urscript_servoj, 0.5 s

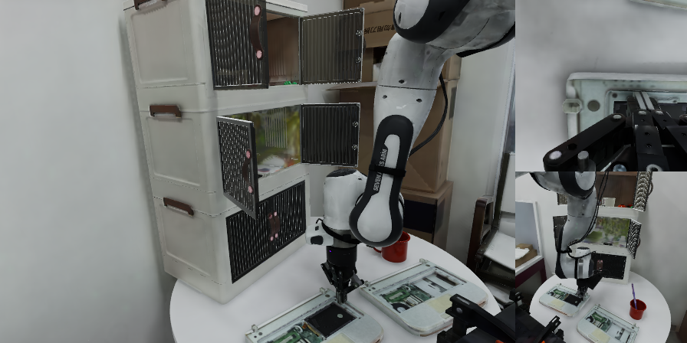R joints -16 62 6 -112 -45 171 -61, 504 -24 36, 0 1 -100, -100 -3 -1, 0. Camera 18 501 580, 82 -50 -26, -53 -84 -6
servoj([-0.2861, 1.0898, 0.1097, -1.9562, -0.7784, 2.9893, -1.0645])
rq_move(254)

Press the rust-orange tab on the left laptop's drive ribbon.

servoj([-0.5500, 1.0896, 0.3714, -2.0273, -0.7354, 2.9335, -1.2274])
